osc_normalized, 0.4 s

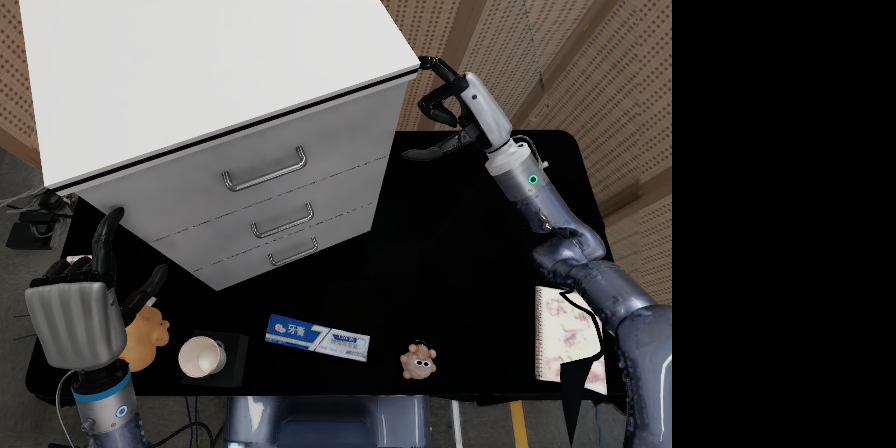R 531 -129 490, -27 96 8, 81 19 55, 96, tips -12 80 135, -17 159 142, -21 85 84, -35 80 71, -51 87 61. L 363 209 454, 89 -25 -37, 42 16 89, 91, tips -18 82 134, -12 158 137, 6 84 83, 22 84 71, 39 90 64. Camera 218 -34 886, 38 -1 -93, 0 -100 1

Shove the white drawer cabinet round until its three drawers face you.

[-0.045, 0.023, -0.001, 0.001, -0.006, 0.039, -0.98, 0.000, 0.000, 0.000, 0.000, 0.000, 0.000, 0.000, 0.000, 0.000, 0.000, 0.000, 0.000, 0.000, 0.000, 0.000, -0.003, 0.047, -0.001, -0.012, -0.002, 0.017, -1.00, 0.000, 0.000, 0.000, 0.000, 0.000, 0.000, 0.000, 0.000, 0.000, 0.000, 0.000, 0.000, 0.000, 0.000, 0.000]
